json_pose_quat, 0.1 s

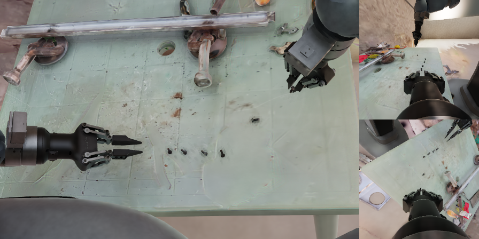R 517 -180 63, 17 30 -94, 61 71 34, 8. L 414 129 50, 18 -85 -49, -98 -17 -6, 19. Camera -18 -192 852, 51 24 -83, 7 -97 -24
{"right": {"position": [0.517, -0.180, 0.063], "rotation": [0.028, 0.337, 0.925, 0.172], "gripper": 0.008}, "left": {"position": [0.414, 0.129, 0.050], "rotation": [0.303, 0.652, -0.566, 0.403], "gripper": 0.019}}

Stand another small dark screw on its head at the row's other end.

{"right": {"position": [0.492, -0.159, 0.062], "rotation": [-0.054, 0.413, 0.879, 0.233], "gripper": 0.003}, "left": {"position": [0.405, 0.176, 0.070], "rotation": [0.303, 0.650, -0.568, 0.404], "gripper": 0.020}}
